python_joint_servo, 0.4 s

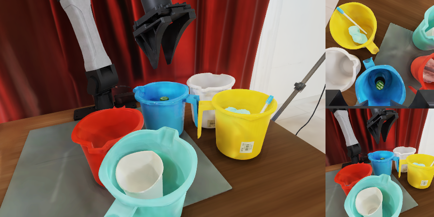R joints 35 76 78 -70 4 10, 207 140 191, 33 16 -93, 40 -92 -1, 39. Camera 654 5 310, -86 25 -45, 31 95 -7
arm.servo_j([0.609, 1.333, 1.360, -1.226, 0.066, 0.183])
arm.gripper.move(0.039)

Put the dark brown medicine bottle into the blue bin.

arm.servo_j([0.612, 1.361, 1.393, -1.274, 0.069, 0.185])
